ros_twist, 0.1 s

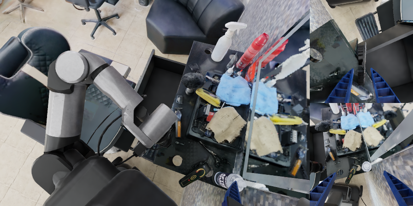R 249 -221 570, 59 6 -80, 14 -99 3, 102. L 271 60 242, 8 -1 -100, 11 99 0, 36. Camera 169 3 985, 27 21 -94, 62 -78 0

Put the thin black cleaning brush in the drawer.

right_twist: {linear: {x: 0.000, y: 0.000, z: 0.000}, angular: {x: 0.00, y: 0.00, z: 0.00}}
right_gripper: {position: 0.102}
left_twist: {linear: {x: 0.003, y: -0.004, z: -0.052}, angular: {x: 0.01, y: -0.02, z: -0.03}}
left_gripper: {position: 0.036}
